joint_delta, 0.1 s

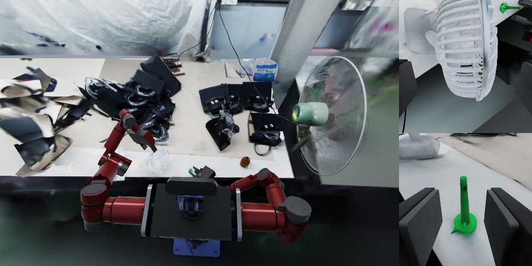R joints 148 -91 -46 79 -38 -50 -51, 323 37 53, 58 70 -42, 77 -64 -1, 32. L joints -133 -80 121 -88 -64 120 -26, 397 304 233, -32 -34 -88, -34 -83 45, 78. Camera -104 -33 1424, 46 2 -89, 5 -100 0

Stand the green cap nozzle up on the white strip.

R493487499464494517517499 L500500500500500500500499
